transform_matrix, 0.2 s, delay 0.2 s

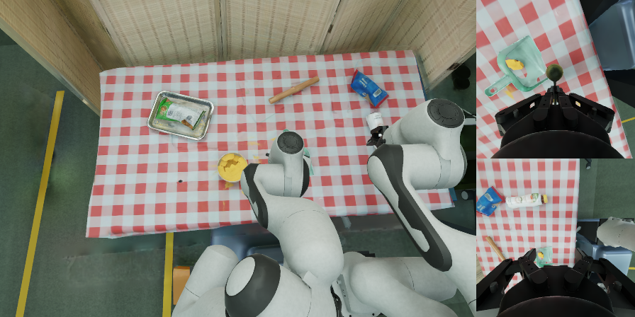R 334 -255 305, 1 0 -100, -100 1 -1, 85. L 361 3 91, -1 -1 -100, -91 42 0, 6. Camera 102 161 1175, 29 -2 -96, -7 -100 0
right matrix: -0.009 -1.000 0.014 0.334 -1.000 0.009 0.004 -0.255 -0.005 -0.014 -1.000 0.305; gripper: 0.085
left matrix: -0.420 -0.908 -0.006 0.361 -0.908 0.420 -0.007 0.003 0.008 0.003 -1.000 0.091; gripper: 0.006

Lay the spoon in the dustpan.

left matrix: -0.459 -0.888 0.000 0.388 -0.888 0.459 0.001 -0.050 -0.001 0.000 -1.000 0.090; gripper: 0.000
